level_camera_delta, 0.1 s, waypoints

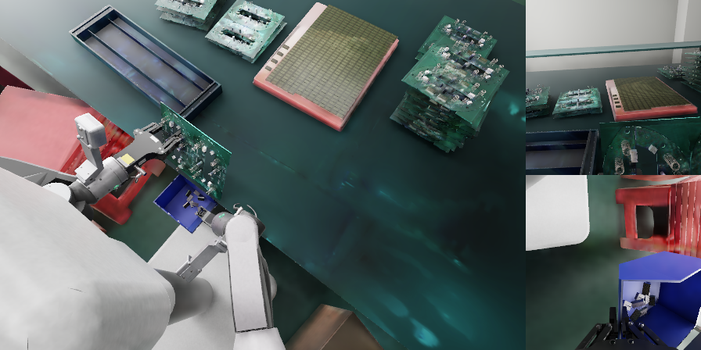R -160 783 185, -46 82 35, -65 -58 50, 4. L -214 588 342, 60 24 76, 78 1 -62, 37. Camera 701, 0 93 37, 100 0 0

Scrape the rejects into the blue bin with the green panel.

R512500484500500499496 L537493523497509503463
